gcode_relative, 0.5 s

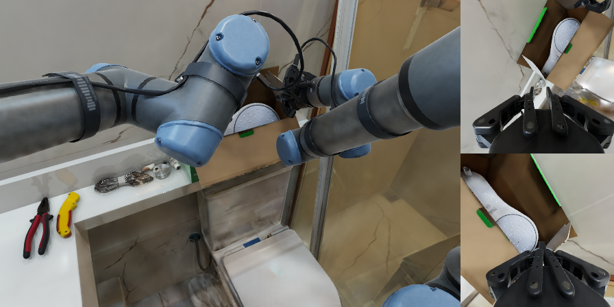R 646 -231 229, 77 32 -54, 63 -35 69, 0. L 436 20 338, 64 22 -73, -44 -68 -59, 30. Camera -123 -1 708, 74 -7 -67, -10 -100 0

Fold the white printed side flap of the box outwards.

T1 G91 G1 X18.2 Y-52.9 Z39.2 A0.0 B0.0 C0.0 S0.2
T2 G91 G1 X0.0 Y0.0 Z0.0 A0.0 B0.0 C0.0 S30.0
